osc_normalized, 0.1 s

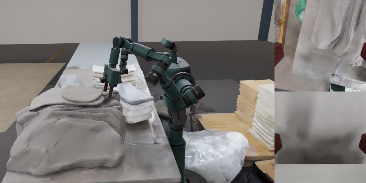R 347 -587 33, -8 14 -99, -95 -32 3, 85. L 458 345 471, 21 4 -98, 26 -96 2, 85. Camera 441 1714 971, -10 -93 -34, -99 11 0

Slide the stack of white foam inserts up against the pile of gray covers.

[-0.021, 0.027, 0.000, 0.000, 0.000, 0.000, -1.00, -0.032, 0.018, -0.009, -0.003, 0.009, 0.019, -0.99]
